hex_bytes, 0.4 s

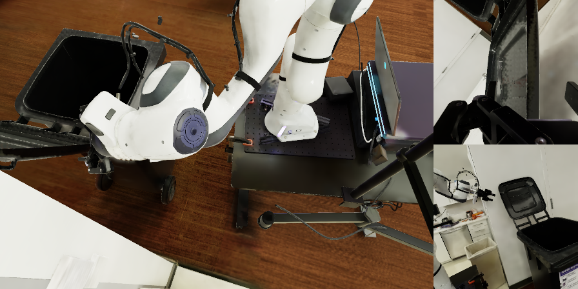R -307 545 294, -79 56 26, 9 52 -85, 78. Camera 1049, 0 89 46, 100 1 0

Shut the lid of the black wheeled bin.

6F485B7958317957D31A5
